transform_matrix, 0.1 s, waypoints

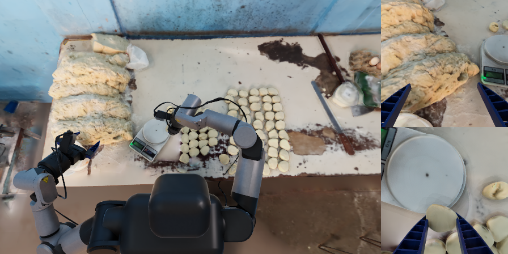R 435 39 69, 8 34 -94, 96 -27 -1, 40. L 338 409 186, 74 -31 -60, -39 -92 -1, 102. Camera 67 -46 1144, 33 -2 -95, -1 -100 2
right matrix: 0.253 0.964 0.080 0.435 0.904 -0.265 0.336 0.039 0.345 -0.013 -0.938 0.069; gripper: 0.040
left matrix: 0.551 -0.394 0.736 0.338 -0.246 -0.919 -0.307 0.409 0.797 -0.012 -0.604 0.186; gripper: 0.102

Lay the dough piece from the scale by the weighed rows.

right matrix: 0.210 0.976 0.053 0.436 0.913 -0.215 0.347 -0.039 0.351 -0.024 -0.936 0.061; gripper: 0.037
